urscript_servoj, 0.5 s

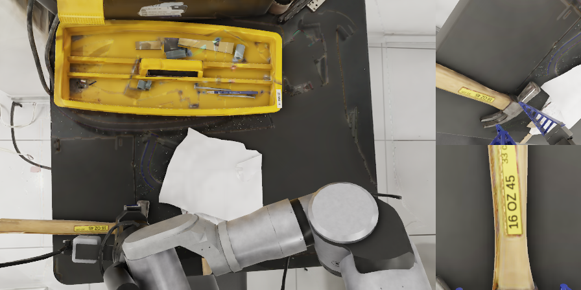R joints -65 -15 94 -102 -41 61 -66, 165 116 52, 1 37 -93, 100 -3 0, 60. L joints -28 101 -53 -106 131 49 56, 260 312 205, 5 -48 -88, 65 -65 39, 0. Camera 302 4 847, 6 -11 -99, 0 -99 11
servoj([-1.1364, -0.2565, 1.6412, -1.7815, -0.7161, 1.0631, -1.1433]) # right
rq_move(107) # right
servoj([-0.4879, 1.7694, -0.9227, -1.8572, 2.2858, 0.8496, 0.9805]) # left
rq_move(255) # left

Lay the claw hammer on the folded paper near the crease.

servoj([-1.0573, -0.1788, 1.6509, -1.6046, -0.6869, 1.0013, -1.2197]) # right
rq_move(118) # right
